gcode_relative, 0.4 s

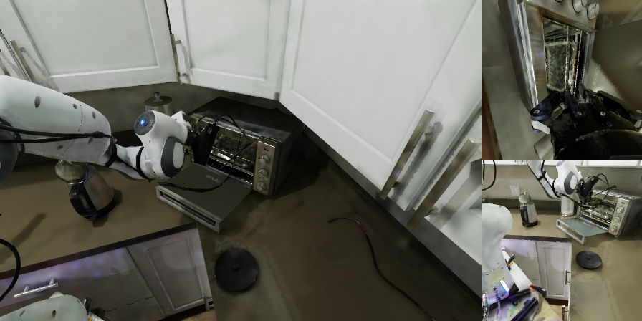R 695 10 219, 73 -10 -68, -67 8 -73, 30. Camera 78 -391 726, 72 32 -61, 40 -91 0

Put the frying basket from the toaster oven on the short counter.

G91 G1 X-0.2 Y0.1 Z0.4 A0.0 B0.0 C0.0 S29.7
